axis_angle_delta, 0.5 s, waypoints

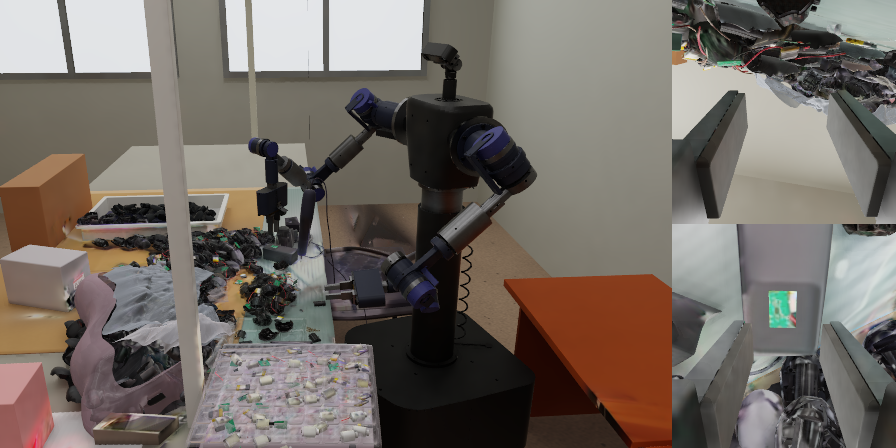R 451 -344 114, 1 0 -100, 74 67 1, 29. L 383 85 48, 96 -27 -8, 25 94 -22, 37. Camera 940 1675 892, -32 -88 -34, -94 34 0

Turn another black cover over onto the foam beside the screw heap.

right position: -0.1 0.0 -0.2; rotation: 0.48 0.87 0.03 0.4; gripper: 2.9
left position: 4.2 8.6 1.8; rotation: -0.89 0.40 0.21 56.0; gripper: 3.6
